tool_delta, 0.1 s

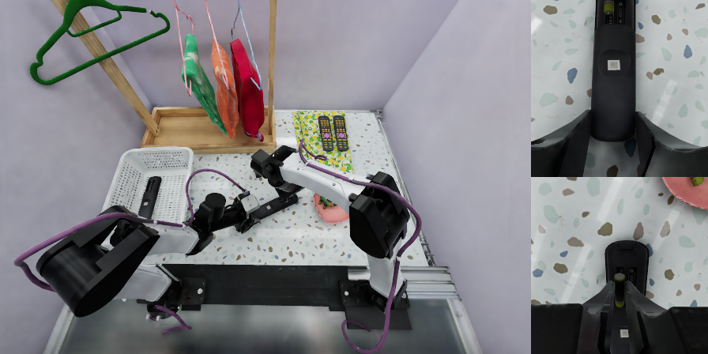R 88 649 283, 43 87 25, 45 3 -89, 9. L -35 683 213, 80 45 40, 46 -4 -89, 47. Camera 703, 0 88 47, 100 0 0

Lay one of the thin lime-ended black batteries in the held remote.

R498499498500498500491 L500500500500500500454
